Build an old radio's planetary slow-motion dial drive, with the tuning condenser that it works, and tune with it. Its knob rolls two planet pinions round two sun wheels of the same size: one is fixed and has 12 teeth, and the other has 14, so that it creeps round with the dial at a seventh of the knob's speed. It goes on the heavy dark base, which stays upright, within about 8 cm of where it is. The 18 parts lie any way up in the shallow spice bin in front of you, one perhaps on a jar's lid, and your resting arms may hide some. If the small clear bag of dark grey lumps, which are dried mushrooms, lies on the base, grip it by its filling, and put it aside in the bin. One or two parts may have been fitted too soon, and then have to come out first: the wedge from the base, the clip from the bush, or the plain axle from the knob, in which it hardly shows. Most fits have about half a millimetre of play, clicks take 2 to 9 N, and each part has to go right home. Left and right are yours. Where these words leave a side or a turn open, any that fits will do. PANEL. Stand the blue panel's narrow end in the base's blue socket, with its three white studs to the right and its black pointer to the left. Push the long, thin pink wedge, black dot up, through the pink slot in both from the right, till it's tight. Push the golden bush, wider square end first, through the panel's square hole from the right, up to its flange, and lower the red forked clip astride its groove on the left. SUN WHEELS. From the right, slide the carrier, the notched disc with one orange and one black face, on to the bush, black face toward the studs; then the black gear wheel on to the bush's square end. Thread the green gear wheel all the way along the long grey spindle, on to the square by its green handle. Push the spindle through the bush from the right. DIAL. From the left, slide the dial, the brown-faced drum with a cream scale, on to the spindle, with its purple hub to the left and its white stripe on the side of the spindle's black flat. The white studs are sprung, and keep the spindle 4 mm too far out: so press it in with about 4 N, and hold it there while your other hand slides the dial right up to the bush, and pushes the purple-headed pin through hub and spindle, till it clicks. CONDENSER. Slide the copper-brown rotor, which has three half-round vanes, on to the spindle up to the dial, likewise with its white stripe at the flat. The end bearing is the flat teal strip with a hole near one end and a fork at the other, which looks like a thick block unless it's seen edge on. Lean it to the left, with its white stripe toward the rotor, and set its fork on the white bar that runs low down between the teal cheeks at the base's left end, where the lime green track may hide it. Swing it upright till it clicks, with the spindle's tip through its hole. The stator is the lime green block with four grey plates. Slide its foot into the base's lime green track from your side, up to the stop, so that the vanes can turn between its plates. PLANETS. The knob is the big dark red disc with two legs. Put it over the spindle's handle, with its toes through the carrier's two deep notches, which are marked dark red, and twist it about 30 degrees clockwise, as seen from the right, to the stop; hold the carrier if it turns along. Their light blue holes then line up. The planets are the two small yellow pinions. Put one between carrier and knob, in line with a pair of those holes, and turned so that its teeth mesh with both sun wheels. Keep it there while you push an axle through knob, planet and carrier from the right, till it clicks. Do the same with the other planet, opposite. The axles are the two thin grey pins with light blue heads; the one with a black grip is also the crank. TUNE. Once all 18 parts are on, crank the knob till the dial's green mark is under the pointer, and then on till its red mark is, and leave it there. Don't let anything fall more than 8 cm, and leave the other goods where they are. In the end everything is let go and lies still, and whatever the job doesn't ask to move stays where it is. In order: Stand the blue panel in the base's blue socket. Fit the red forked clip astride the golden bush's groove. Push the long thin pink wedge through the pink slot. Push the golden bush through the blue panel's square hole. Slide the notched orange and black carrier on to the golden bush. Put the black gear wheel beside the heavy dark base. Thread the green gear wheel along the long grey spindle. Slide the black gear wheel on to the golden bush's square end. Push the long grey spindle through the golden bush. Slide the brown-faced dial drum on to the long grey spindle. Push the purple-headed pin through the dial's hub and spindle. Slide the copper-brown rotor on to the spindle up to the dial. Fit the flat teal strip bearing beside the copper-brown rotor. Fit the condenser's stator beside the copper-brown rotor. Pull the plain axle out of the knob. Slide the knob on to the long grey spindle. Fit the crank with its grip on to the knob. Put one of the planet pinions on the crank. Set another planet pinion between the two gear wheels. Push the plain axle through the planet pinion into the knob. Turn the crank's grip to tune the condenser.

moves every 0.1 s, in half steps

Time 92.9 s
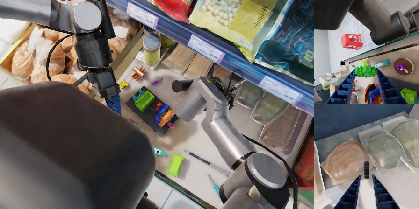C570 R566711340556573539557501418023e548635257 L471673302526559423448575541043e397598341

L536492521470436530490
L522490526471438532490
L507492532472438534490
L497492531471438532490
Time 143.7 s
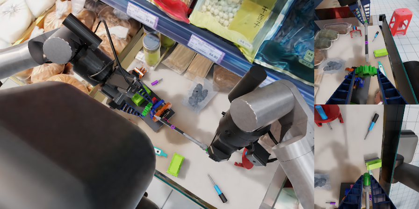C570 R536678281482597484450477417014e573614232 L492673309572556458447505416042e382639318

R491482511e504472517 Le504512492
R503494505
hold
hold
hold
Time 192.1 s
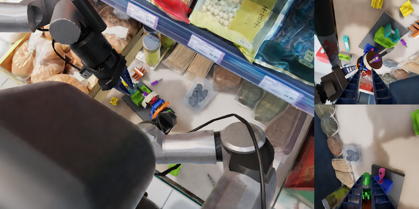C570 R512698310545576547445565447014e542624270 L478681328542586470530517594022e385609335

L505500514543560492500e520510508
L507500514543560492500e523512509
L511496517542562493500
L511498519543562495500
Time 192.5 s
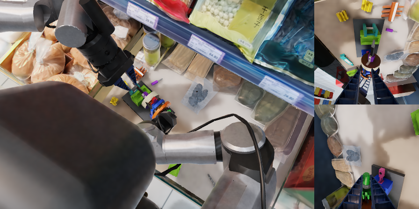C570 R512698310545576547445565447014e542624270 L479681331535591481566490575022e388610337

L513502523542564498500
L513504523540564499500
L517512525539564500500
Re495494506 L515522526537564501500
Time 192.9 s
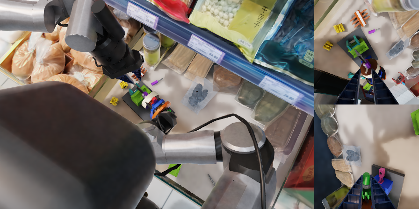C570 R512698310545576547445565447014e542623270 L483683338531595496593471522022e396610339

Re495494506 L518534526534566504500e535526505
L519544528533566506500e538532503
L521558524529566507500
L520566525528568510500
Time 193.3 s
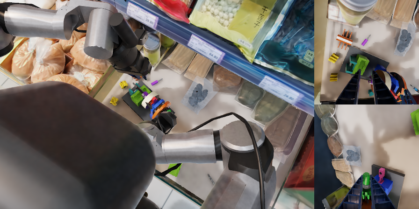C570 R512698310545576547445565447014e542623270 L487693344527596505591476465022e404616340

L522574526528568512500
L524578525526570514500
L523578523523566513500
L522578526523562513500
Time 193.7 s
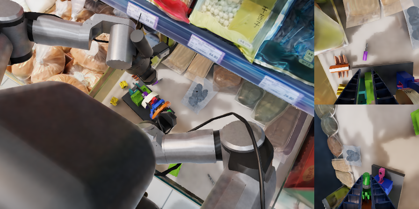C570 R512698310545576547445565447014e542623270 L492709350523597512562495422022e414621339

L516558516514540507500e533532487
L507536507505516504500e517526489
L502518503
L502506499
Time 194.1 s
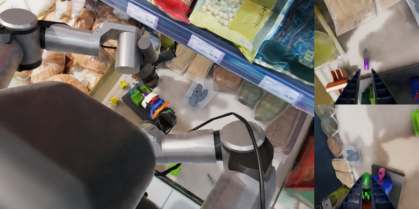C570 R512698310545576547445565447014e542623270 L494715352522597513551500414022e419626337

hold
hold
L503510501
L506520501
L503526501
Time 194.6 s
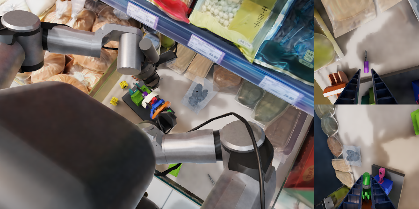C570 R512698310545576547445565447014e542623270 L495718352522597513551500414022e420627337

L503526501500498500500
L503520501
L502516499
L500510500500500500479
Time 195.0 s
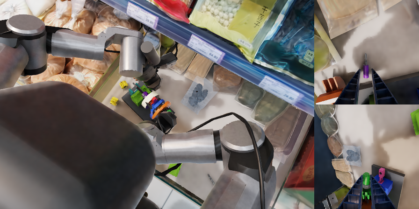C570 R512698310545576547445565447014e542623270 L496721353522597514552500415016e421629336

L497506499500502500479
L497502499500502500491
L497502499499500503491
L497502499499500503491
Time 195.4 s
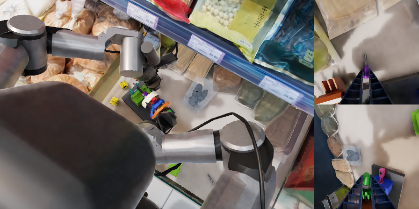C570 R512698310545576547445565447014e542623270 L496722353522597514552500415010e421629336

L497502499
L497502499
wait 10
L497492499
L497484499
L503458501
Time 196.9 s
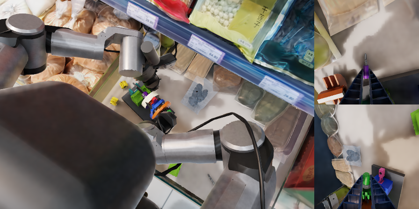C570 R512698310545576547445565447014e542623270 L494720352520597513552501414010e421627337

L509436503
L504406499500496500491
L494386492501492504491
L486390480516498492491
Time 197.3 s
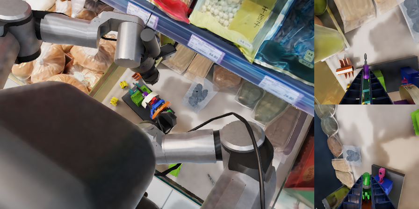C570 R512698310545576547445565447014e542623270 L492705351516598513555502416010e419620340

L473406468530502480491e420476506
L454422447519496475491e402488494
L453424435506488469491
L463452445476480472491
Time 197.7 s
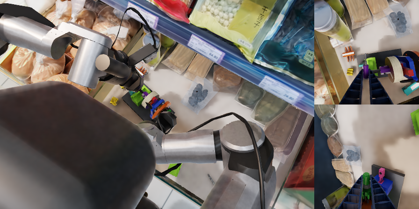C570 R512698310545576547445565447014e542623270 L483687339533591524561498421010e398614339

L476480451448474477491
L484488470438472480491
L489492476436474481491
L487492485435474483491
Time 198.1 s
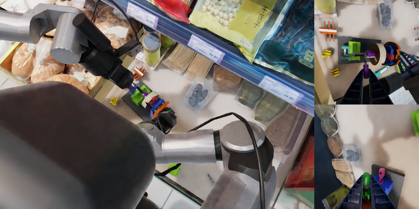C570 R512698310545576547445565447014e542623270 L479685330544589487571457444010e385612335

L488490482434478482491
L491490487434478482491e475540474
L491492487434478485491e489558476
L502494484432482493491
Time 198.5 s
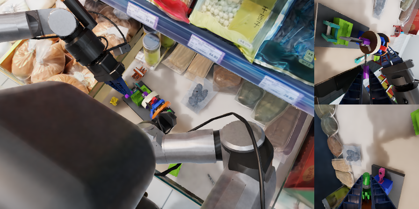C570 R512698310545576547445565447014e542623270 L476684325557568454570431484010e382619331

L511498488431486501491
L532502490436492510491
L543510492440498519491
L538508503466500511491
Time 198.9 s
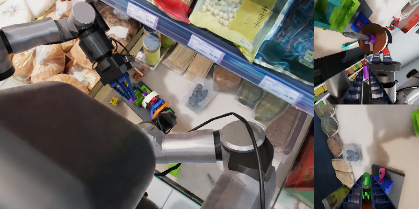C570 R512698310545576547445565447014e542623270 L481686322554547430577438518010e397631332

L526510514491498501491
L512504511
L507498503
L506496501
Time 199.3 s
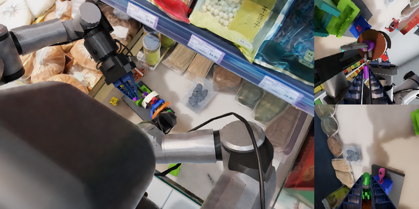C570 R512698310545576547445565447014e542623270 L482688323554545429577439520010e402632333

L505496504
L505496504
L506496501
L504496502
L502496503
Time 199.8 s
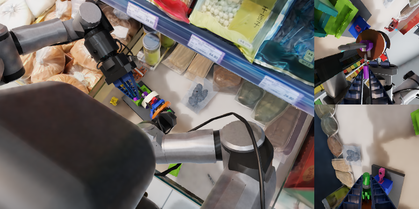C570 R512698310545576547445565447014e542623270 L483687323555545429576439520010e402632333

hold
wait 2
L502502503499500503491
L503506505
L504508502498500501491
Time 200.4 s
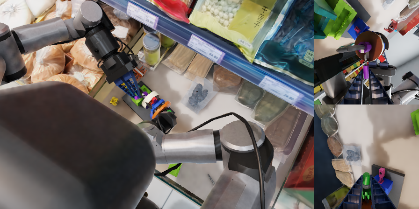C570 R512698310545576547445565447014e542623270 L484688324555545429577439521010e403632333

L501508502
L501508502
L504508502
L504508502
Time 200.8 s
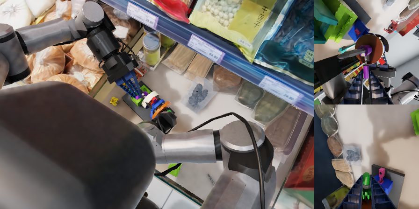C570 R512698310545576547445565447014e542623270 L484689325555545429577440521010e405633333

L502508503
L502508503
L501506502
hold
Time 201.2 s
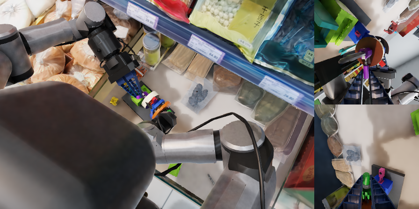C570 R512698310545576547445565447014e542623270 L485690325555545429577440521010e407633333

hold
hold
L501504502498500504491
L504506502495500506491
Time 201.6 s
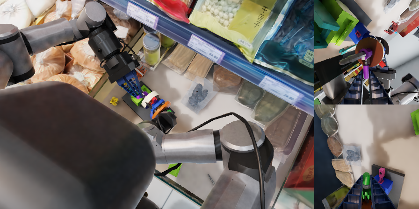C570 R512698310545576547445565447014e542623270 L485690326554545429578441522010e409634333

L505506504495500506491
L503506505496500505491
L503508505495500503491
L503508505
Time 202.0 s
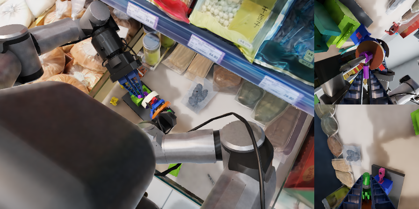C570 R512698310545576547445565447014e542623270 L486691327553543427579444524010e414634333

L505508504498500504491
L502506503
L502506503
L502508503
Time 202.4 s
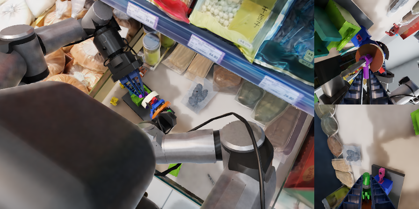C570 R512698310545576547445565447014e542623270 L487692327552543427580445524010e417634333

L501506502
L501504502
L501504502
L501504502
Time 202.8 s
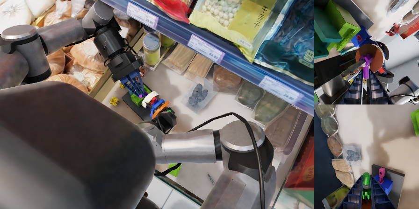C570 R512698310545576548445565447014e542623270 L487692327552543426580445524010e419634333

L501504502
L501504502
L501504502
L501504502
L501504502
L501504502
L501504502
L501504502
L501504502
L500504500
hold
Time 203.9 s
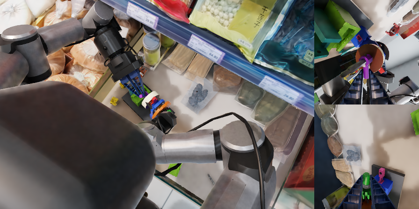C570 R512698310545576548445565447014e542623270 L487693327552543426580445524010e419634333

L500502500
L500502500498498501514
L498502501498498501513
L498500501500500500509
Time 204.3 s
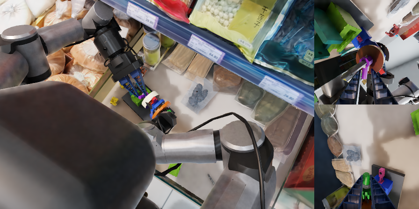C570 R512698310545576548445565447014e542623270 L487693328552544427580446525021e418634333

hold
hold
hold
L494492495500498500500
L489486491
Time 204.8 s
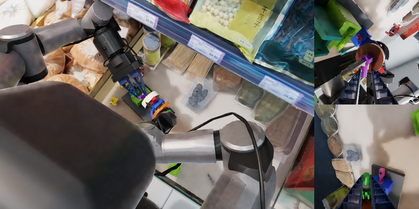C570 R512698310545576548445565447014e542623270 L486692327552544427580446525021e414633333

L479472483500486507500
L473460478501476516500
L470464481505466535500
L482472491504456553500
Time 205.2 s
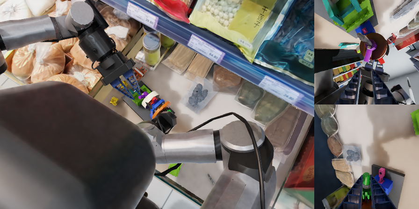C570 R512698310545576548445565447014e543623270 L482685324557557440582463543021e392625333

R498500501496498505490 L486480500503452554500
R498500501491498508490 L487486509502450552500
R497500499484500518490 L488490518499448549517
R496500501476500526490 L490492524498446547517
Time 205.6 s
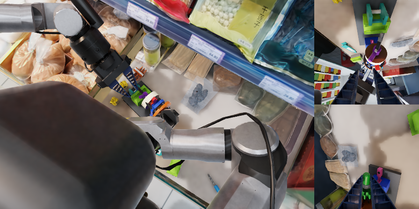C570 R511699310537584540440554441014e547619268 L479683327550578461566495575033e385609335

R496498501475500527490 L490498528497444546509
R497498502475502527490 L491498533498442543500e517472510
R497500502476502529490 L491500537497440541500e522484511
R498500501476502529490 L494502538495438539500
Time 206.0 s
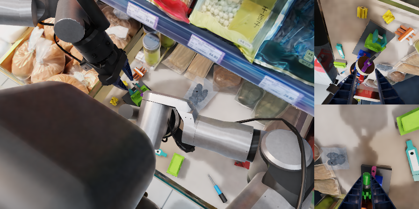C570 R511699309519596522432529432014e554614264 L477683335535591478522515596038e389602338

R498498501476502529490 L495508539499438537500
R497498502475502527490 L496514544502436535500
R498500501480502521490 L498524550505434528500
R498500501488504515490 L498530554507432524500
